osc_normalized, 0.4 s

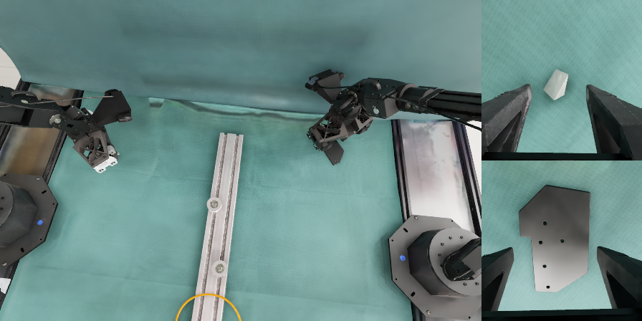R 275 -254 25, -1 1 -100, 53 -85 -1, 63. L 189 295 24, 10 -14 -99, -80 -60 0, 40. Camera -109 -59 719, 41 4 -91, 11 -99 0

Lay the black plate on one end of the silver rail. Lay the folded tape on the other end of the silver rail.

[0.000, 0.002, -0.022, 0.000, 0.000, 0.000, -0.99, 0.005, -0.006, -0.031, 0.000, 0.000, 0.000, -0.25]
